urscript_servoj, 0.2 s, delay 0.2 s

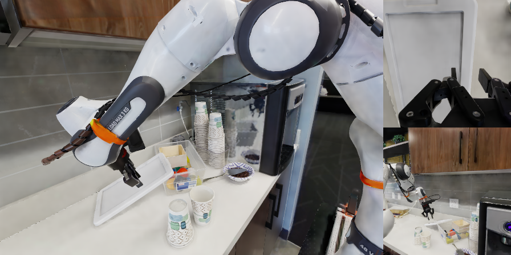R joints 40 41 -17 -88 -16 116 -34, 623 229 145, 4 -45 -89, -93 31 -20, 40. Camera 90 462 527, 68 -66 -33, -71 -71 -4
servoj([0.7030, 0.7103, -0.2883, -1.5393, -0.2706, 2.0212, -0.5882])
rq_move(141)

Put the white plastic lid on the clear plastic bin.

servoj([0.6931, 0.7533, -0.2714, -1.5096, -0.2656, 2.0340, -0.5845])
rq_move(140)
